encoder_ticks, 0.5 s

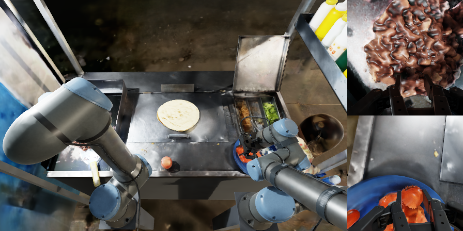R joints -70 -70 -158 -31 104 -82, 274 -279 269, 10 30 -95, 96 21 16, 37. L joints -37 -101 -126 -44 90 79, 371 592 259, 0 0 -100, -44 -90 1, 40. Camera -114 38 1181, 55 3 -83, 2 -100 -2
1256,1253,252,1696,3236,1115,37,1631,902,618,1551,3073,2945,40

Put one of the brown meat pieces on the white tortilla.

1237,1314,279,1606,3240,1096,36,1631,902,618,1551,3073,2945,40
